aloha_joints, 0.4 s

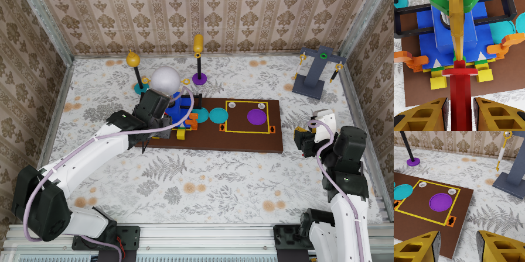R joints -11 36 29 -20 -24 -12, 267 -291 199, 87 23 -43, 25 -97 0, 31. L joints -34 79 61 -38 -14 -19, 314 137 163, 57 -11 -81, -19 -98 0, 21. Camera -171 2 959, 50 3 -87, 0 -100 -3
[-0.591, 1.385, 1.073, -0.671, -0.236, -0.334, 0.23, -0.197, 0.627, 0.503, -0.351, -0.422, -0.205, 0.34]

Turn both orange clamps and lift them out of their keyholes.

[-0.602, 1.353, 1.090, -0.743, -0.247, -0.354, 0.47, 0.061, 0.882, 0.547, -0.162, -0.435, -0.297, 0.39]
